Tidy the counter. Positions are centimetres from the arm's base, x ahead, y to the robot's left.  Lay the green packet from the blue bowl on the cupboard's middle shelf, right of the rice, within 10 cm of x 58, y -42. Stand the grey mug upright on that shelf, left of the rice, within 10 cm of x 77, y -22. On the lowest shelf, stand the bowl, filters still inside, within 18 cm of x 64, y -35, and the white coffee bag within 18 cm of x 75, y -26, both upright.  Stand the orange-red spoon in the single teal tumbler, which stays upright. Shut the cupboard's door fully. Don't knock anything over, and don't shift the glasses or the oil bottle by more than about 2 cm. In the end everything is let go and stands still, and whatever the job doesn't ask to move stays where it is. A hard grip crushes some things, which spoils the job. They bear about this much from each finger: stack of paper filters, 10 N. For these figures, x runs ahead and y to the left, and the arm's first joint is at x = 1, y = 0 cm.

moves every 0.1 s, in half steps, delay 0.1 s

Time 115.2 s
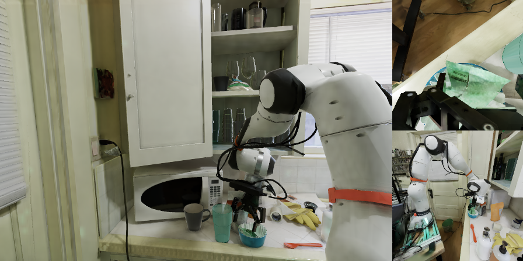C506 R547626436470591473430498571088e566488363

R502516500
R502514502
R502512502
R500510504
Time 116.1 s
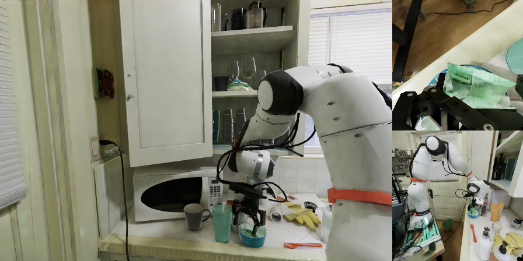C506 R547628435470591472430499571088e565489364

R502498506
R502498506
R502498504
hold
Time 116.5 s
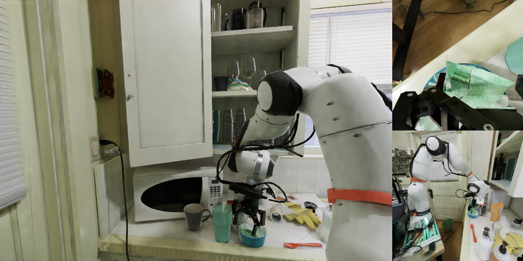C506 R547628436470591473429498571088e565489365

hold
hold
hold
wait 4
R498498496500500500472
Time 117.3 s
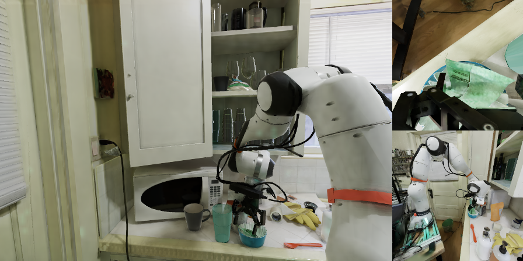C506 R548628436470591473429498571088e565489365

R498500498500500500472
R498500498500500500475
R500500498500500500484
R500500498500500500485
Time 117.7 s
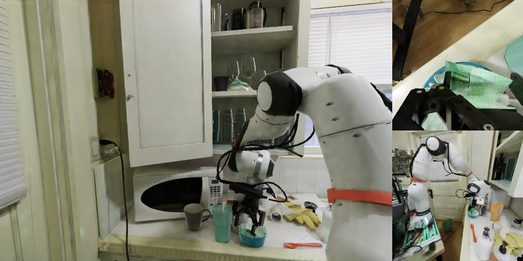C506 R547628436470591472429498571076e565489364

R500500498500500500485
R500488500
R500476502
R502452506
R504428508
R514388507
R524358501
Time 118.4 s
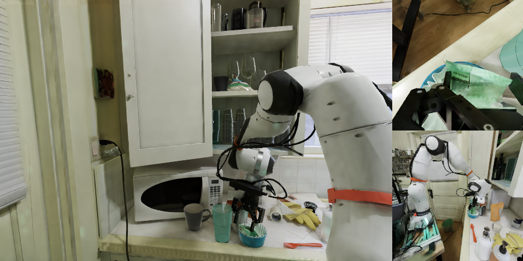C506 R547622438468591472429497570076e567487362

R534328497504500492490
R540308496509500488490
R544300496517496483490
R546298498523494477490
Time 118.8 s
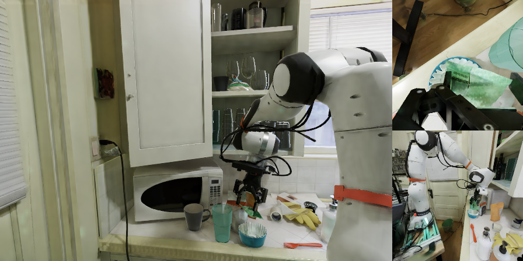C506 R552598440471592475427496568076e573481350

R548302500531492473490
R548306502537490470490
R550308502541490468490
R550308504544488466490
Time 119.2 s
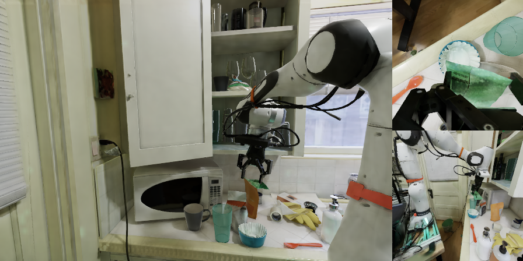C506 R559566442485599492421493561075e583476332

R550308504546488466490
R550308508546488466490
R552308510546488466490
R554306512546490466490
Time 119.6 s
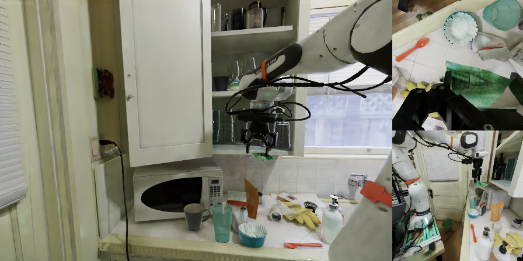C506 R564542443497599510415492553075e588475319

R555306514546490466490
R555306516546490466490
R557306522544490466490
R557306528539488468490
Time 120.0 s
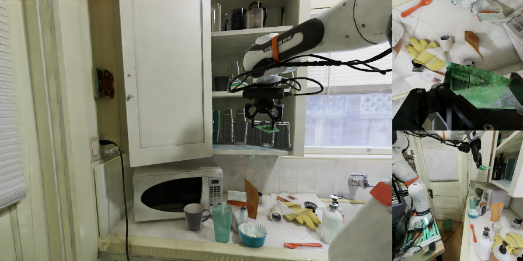C506 R571514446509594532411493546075e591476311

R558308539535490469490
R560308547531490471490
R558320557525494473490
R553332564521496477490
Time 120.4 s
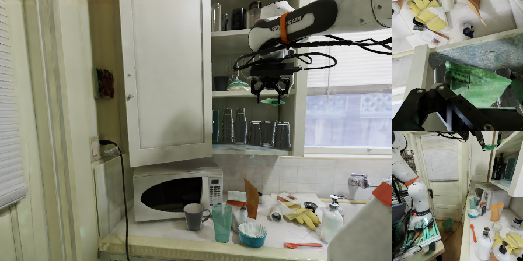C506 R578488450515586548408494539075e591476311

R545358568515498481490
R541380570509500482490
R533412561505502486490
R524432551504502490490
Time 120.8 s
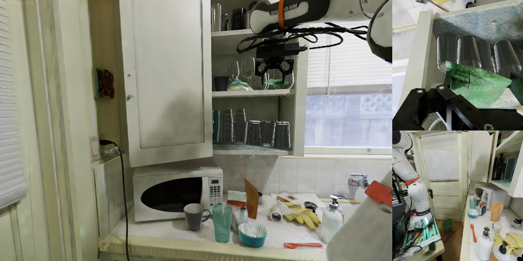C506 R584472457519583553407498537075e588475317

R514454537502502492490
R509466522
R505474514
R506478510
